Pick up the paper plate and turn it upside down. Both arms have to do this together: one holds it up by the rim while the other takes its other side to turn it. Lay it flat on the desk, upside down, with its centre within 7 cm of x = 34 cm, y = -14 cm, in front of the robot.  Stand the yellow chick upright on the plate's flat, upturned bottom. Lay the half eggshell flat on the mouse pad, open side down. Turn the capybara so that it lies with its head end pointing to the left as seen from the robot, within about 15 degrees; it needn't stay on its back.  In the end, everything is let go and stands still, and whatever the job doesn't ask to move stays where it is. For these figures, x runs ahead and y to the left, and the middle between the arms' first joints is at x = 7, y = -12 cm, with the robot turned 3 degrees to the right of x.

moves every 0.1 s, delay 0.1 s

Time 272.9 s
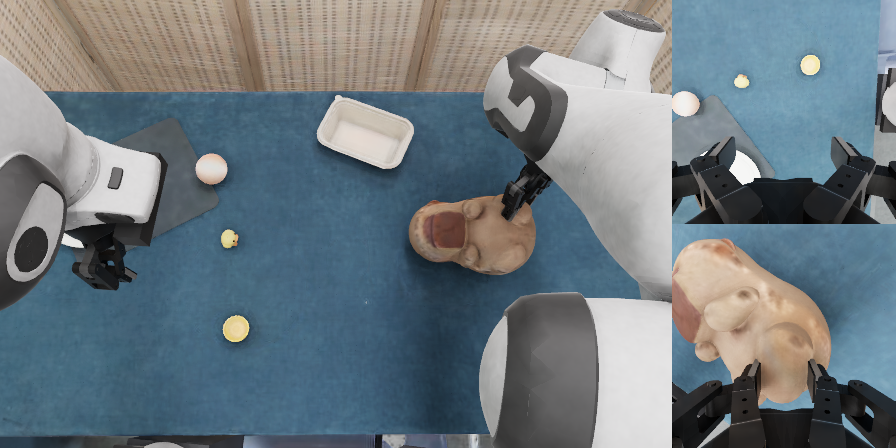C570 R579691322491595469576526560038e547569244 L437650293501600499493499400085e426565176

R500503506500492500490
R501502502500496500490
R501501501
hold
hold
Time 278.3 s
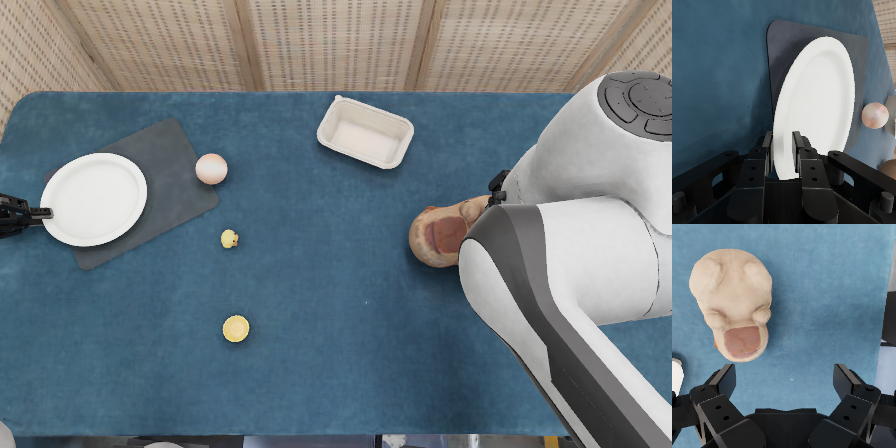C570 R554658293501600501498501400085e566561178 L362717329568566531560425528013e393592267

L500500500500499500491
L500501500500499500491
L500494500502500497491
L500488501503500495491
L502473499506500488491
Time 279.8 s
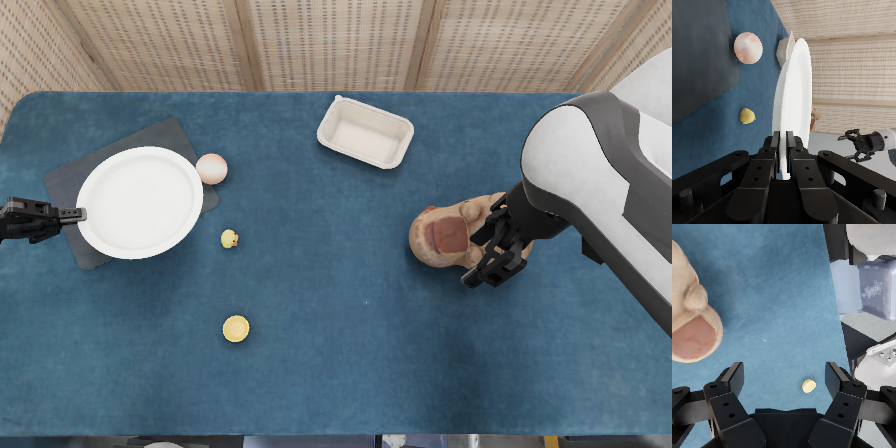C570 R547661290459588474463459417070e565558196 L402681314593528523527404507005e402573250

R488506498484521517494 L559481476501507496494
R488506498484520517489 L560485476501506498494
R488506499483521518495 L560488477501506499494
R489507499483521518491 L561490477500506499494
R489507499484521517495 L562491477500506499494
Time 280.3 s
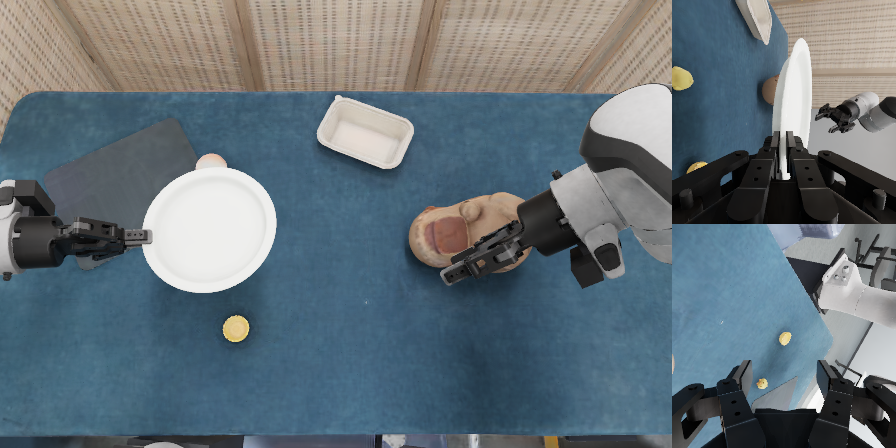C570 R540664288424560474456424453057e564558208 L434673302597522511522402502005e414563237

R488506499484521517490 L563492477500505499494
R489506498484521517495 L563491477500505499494
R492507499486519515493 L556492479500504499494
R492506500488516513500 L549493483500504500494
R494503501492511509500 L532495488
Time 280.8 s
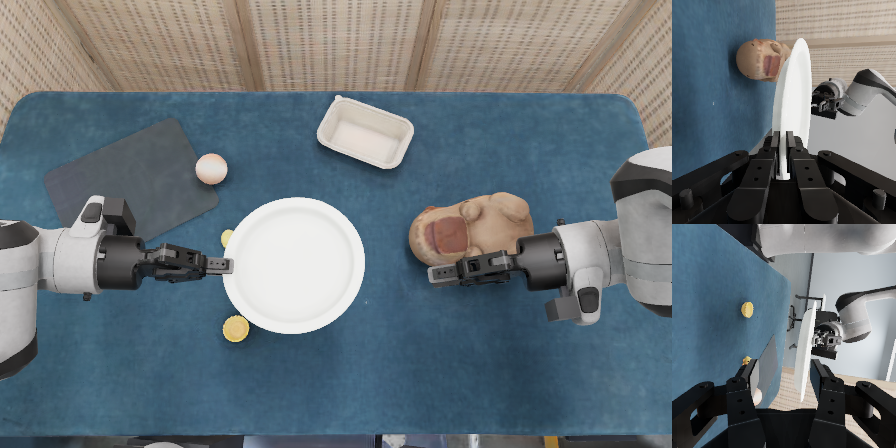C570 R535667286404528493472404492045e564559217 L465669289598520501520402500005e424558223

R497503501496507505500 L520497493500501500494
R500502503498503502500 L506498498
R500501502 L503499500
R501501502
R501501502
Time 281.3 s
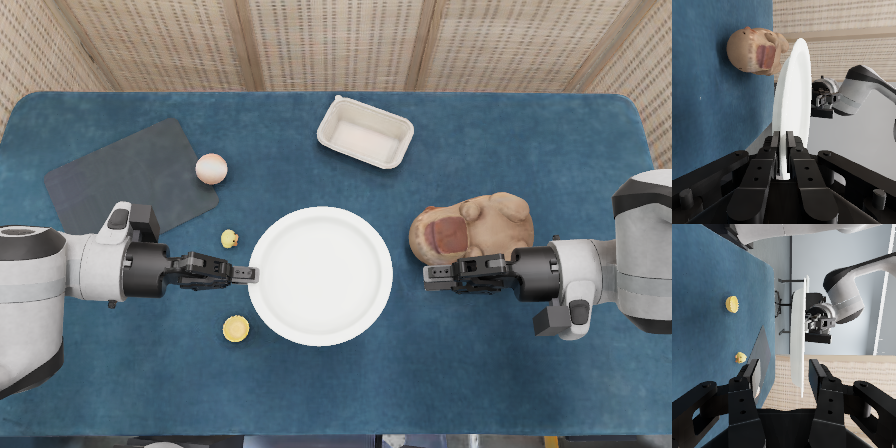C570 R533667286402521500479402500044e564560220 L472668287598520499520402500005e426558219

hold
R501501501
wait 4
R493497503500499499496
R487494505500498499500
R477490508500497498490
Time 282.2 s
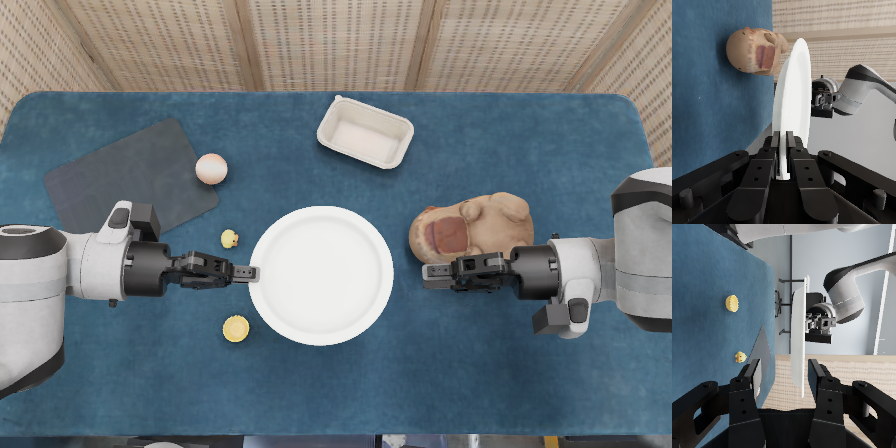C570 R532667287402521499479402500041e564560220 L473667287598520499520402500005e426558219

R473489508500496498493
R475494505500498499487
R480500502500500500492
R488504498500501500491
R491502498
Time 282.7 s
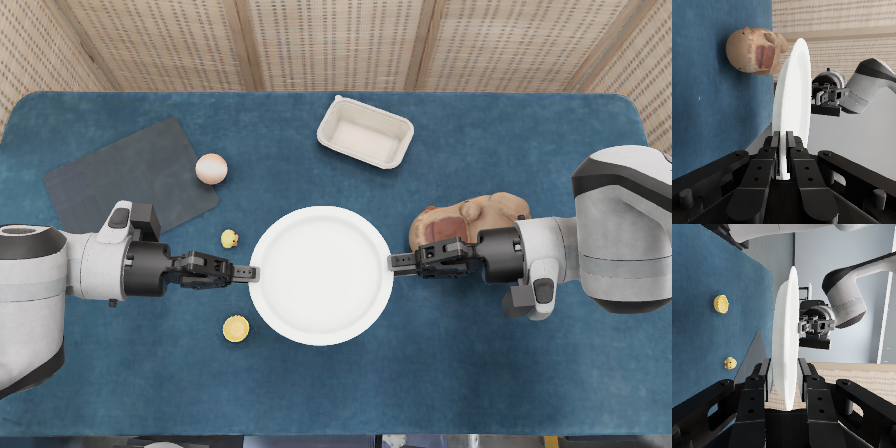C570 R521664290403523495477403499023e562559217 L473667287598520499520402500005e426558219

R496500500500500499478
R499499500500500500480
R500499499500500500484
R500499499500500500494
R500499499500500500495
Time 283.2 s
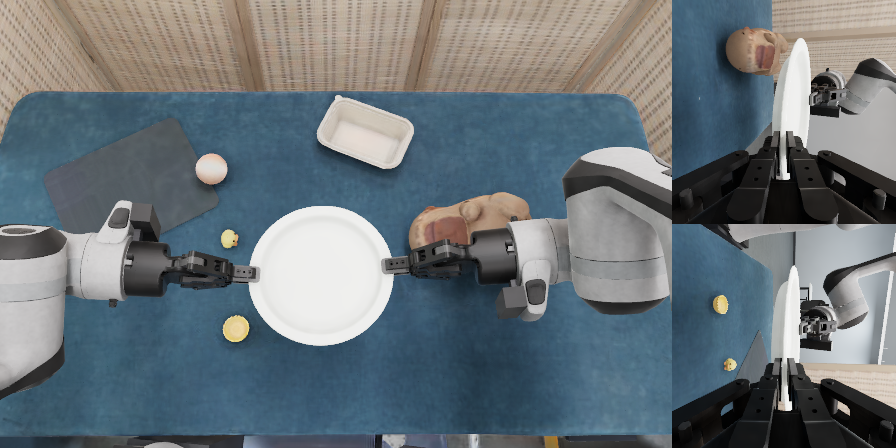C570 R519665290403523495477403500005e562559217 L473667287598520499520402500005e426558219

R500499499500500500495
R500499499500500500495 L499500499500500500514
hold
L495500499500500500521
L491500500500500499518
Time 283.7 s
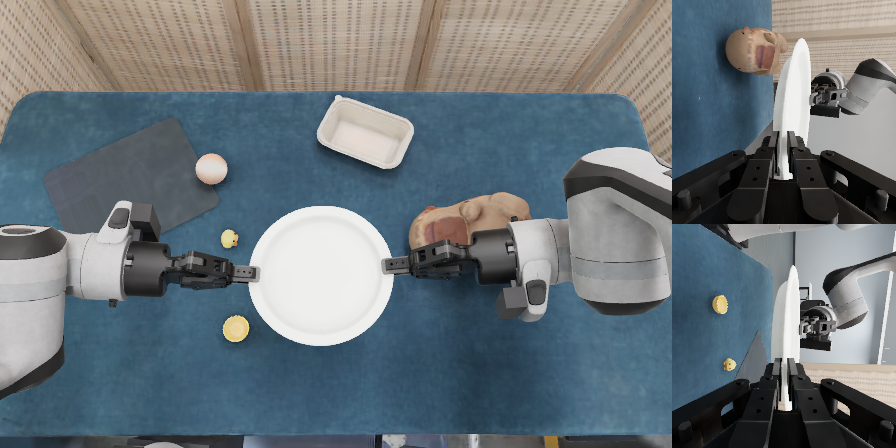C570 R519664289403523495477403499005e562559216 L473667287598520499520402500013e426558220

R500501499504500500495 L475500500500501497519
R501502499507499500495 L462501500500501495511
R501504497520497501495 L452501499500501494517
R501507496533494502495 L453500498500501494510
R502509493541494503495 L454499499500501495516
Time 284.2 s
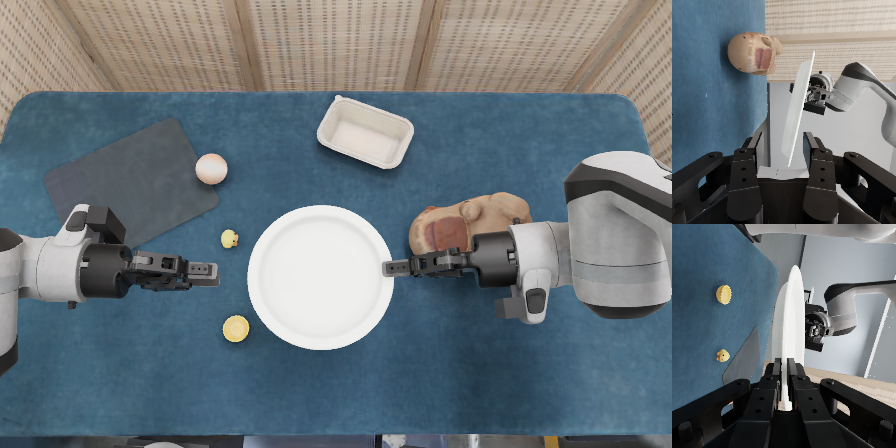C570 R519665288403523496479405476005e562559216 L456667287599513499513401500040e420560228

R502510493546493503495 L454500500501501495509
R503511493548493503495 L453500499501501494516
R502511493548492503495 L454500499500501494508
R502511493550492503495 L459500499500501495512
R502512492551492503495 L464499499500501496505
